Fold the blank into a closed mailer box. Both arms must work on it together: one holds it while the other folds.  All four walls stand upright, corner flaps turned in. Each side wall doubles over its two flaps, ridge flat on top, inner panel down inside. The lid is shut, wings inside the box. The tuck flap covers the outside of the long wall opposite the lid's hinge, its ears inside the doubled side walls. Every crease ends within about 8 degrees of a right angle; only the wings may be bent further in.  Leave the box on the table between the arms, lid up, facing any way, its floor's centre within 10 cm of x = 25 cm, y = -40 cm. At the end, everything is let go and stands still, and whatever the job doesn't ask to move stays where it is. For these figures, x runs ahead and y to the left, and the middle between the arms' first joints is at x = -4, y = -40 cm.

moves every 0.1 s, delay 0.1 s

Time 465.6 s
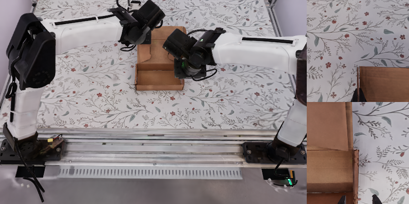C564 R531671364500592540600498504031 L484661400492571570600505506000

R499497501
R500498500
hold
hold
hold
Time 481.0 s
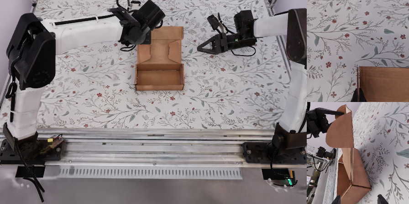C564 R543670391403522490513582556043 L484661400492571570600505506000

R496496491492494513500
R494493492492497512500
R491491493494499511500
R488490497496500511500
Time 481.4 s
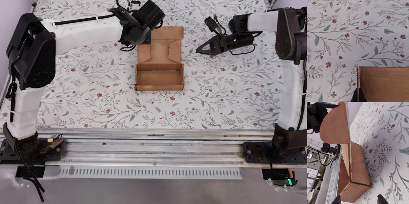C564 R543672390403519482507584553043 L484661400492571570600505506000

R490490498496501510500
R493487501497501510500
R496481504500501510500
R497476506502501511500
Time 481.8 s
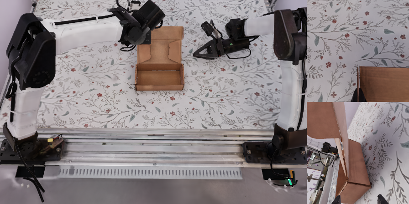C564 R541675388403519482507587549043 L484661400492571570600505506000

R497476504501500511500
R497477503501500511500
R498479501500500510500
R498482502501500508500
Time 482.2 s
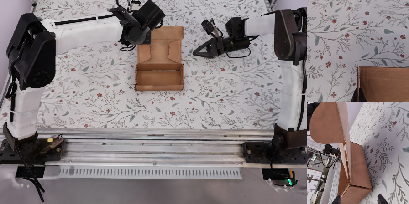C564 R541674389403516482505587549043 L484661400492571570600505506000

R499486502501500506500
R499491501501500504500
R500496501
hold
